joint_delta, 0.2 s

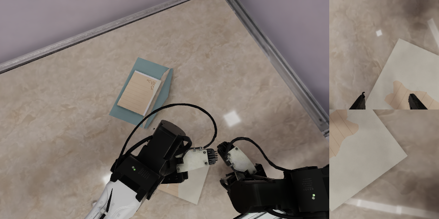R joints 68 69 34 -31 17 59, 145 -184 68, 42 23 -88, 12 -97 -20, 19. L joints -60 133 106 -33 13 48, 248 -109 63, 6 -54 -84, -91 31 -26, 50. Camera 147 1 766, 32 -17 -93, -45 -90 1

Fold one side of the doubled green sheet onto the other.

R543602584456576668501 L505480513441451360499
